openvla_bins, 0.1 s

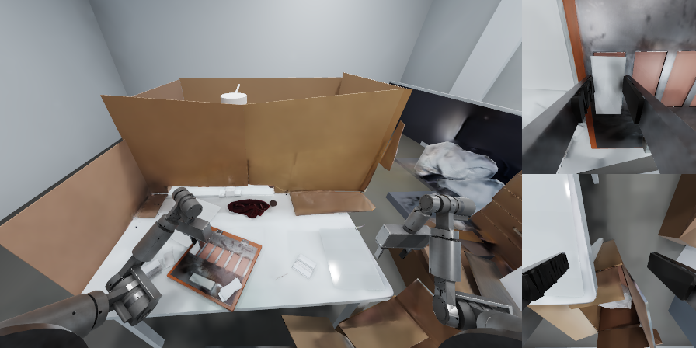R 540 339 743, -1 82 57, 100 2 -1, 96. L -288 320 814, 0 82 58, 92 23 -33, 33. Base. Camera 767, 0 -82 -58

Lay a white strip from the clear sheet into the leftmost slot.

128 128 128 128 128 128 254 128 129 129 128 128 128 69 128 128 128
